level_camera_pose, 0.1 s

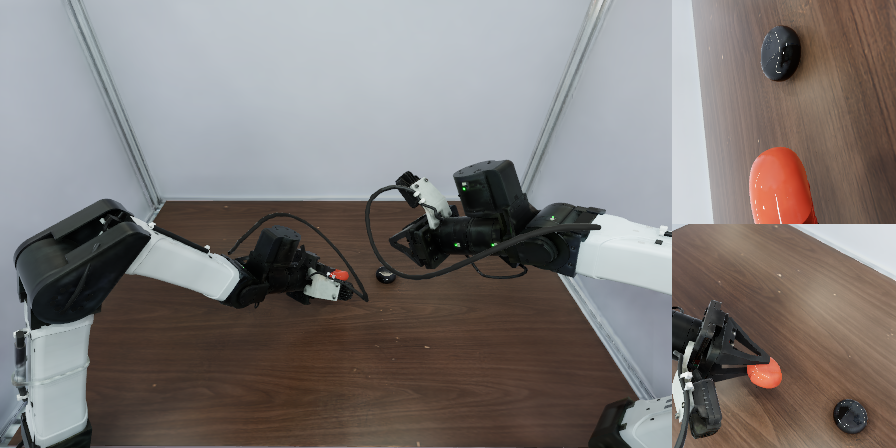R 116 407 463, -60 54 59, 71 0 71, 38. L -17 582 534, 65 53 55, -21 82 -53, 20. Camera 654, 0 63 77, 100 0 0
R529602366440554559571500571038 L496645384565553555479582447020

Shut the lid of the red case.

R529600365440552561571500570038 L493657384556560556467579448009
